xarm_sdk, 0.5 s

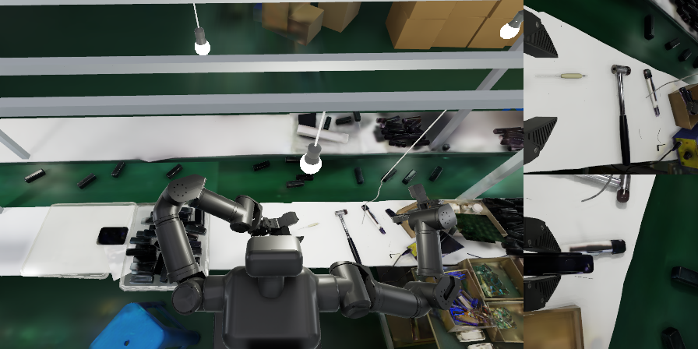R 364 -609 117, 28 21 -94, 33 -94 -11, 28. L 309 -146 152, 27 -64 -72, -96 -21 -16, 72. Camera -140 30 1341, 52 -1 -85, -2 -100 0
right.set_servo_cartesian([363.9, -609.3, 116.5, -173.1, -19.5, 17.3])
right.set_gripper_position(224)
left.set_servo_cartesian([308.9, -145.5, 152.4, -167.1, -42.6, -86.2])
left.set_gripper_position(565)

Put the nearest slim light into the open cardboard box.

right.set_servo_cartesian([379.0, -714.2, 104.6, -178.6, -17.5, 5.1])
right.set_gripper_position(112)
left.set_servo_cartesian([308.7, -145.5, 152.5, -167.2, -42.5, -86.2])
left.set_gripper_position(566)
